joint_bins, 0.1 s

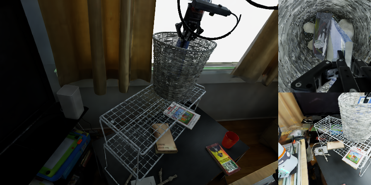R joints -4 9 1 -101 11 105 6, 591 13 631, -7 18 -98, 23 96 16, 12. Camera 26 450 871, 73 -30 -61, -34 -94 5

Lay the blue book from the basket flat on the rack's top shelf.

128 128 128 128 128 128 128 1
